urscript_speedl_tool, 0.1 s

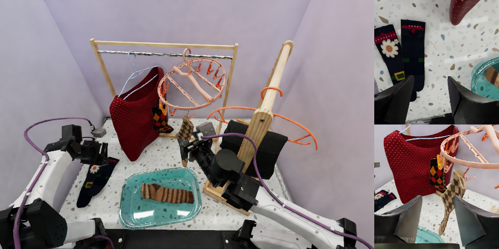R -5 446 370, -49 -12 86, 87 -2 50, 52. L -415 675 416, 12 84 52, 99 -4 -17, 57. Camera 851, -1 72 69, 100 1 0

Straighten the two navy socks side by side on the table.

speedl(in_tool([0.000, 0.000, 0.000, 0.00, 0.00, 0.00]), a=5) # right
rq_move(102) # right
speedl(in_tool([-0.080, -0.070, 0.053, -0.05, -0.38, -0.19]), a=5) # left
rq_move(83) # left
